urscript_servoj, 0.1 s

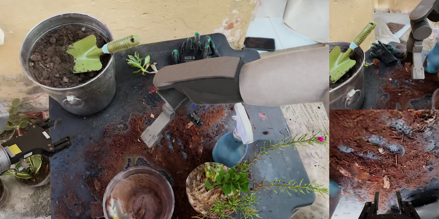R joints 89 13 -128 -73 19 39 57, 465 -137 39, 11 -29 -95, 94 34 0, 31. L joints -15 67 28 -96 -46 11 -48, 454 206 204, 41 -78 -48, -89 -46 0, 48. Camera 123 54 860, 43 -13 -89, -28 -96 0
servoj([1.5526, 0.2293, -2.2302, -1.2761, 0.3303, 0.6784, 0.9949]) # right
rq_move(141) # right
servoj([-0.2694, 1.1682, 0.4869, -1.6834, -0.8103, 0.1965, -0.8310]) # left
rq_move(81) # left

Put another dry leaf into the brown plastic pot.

servoj([1.5392, 0.2296, -2.2318, -1.2652, 0.3291, 0.6728, 0.9877]) # right
rq_move(140) # right
rq_move(80) # left
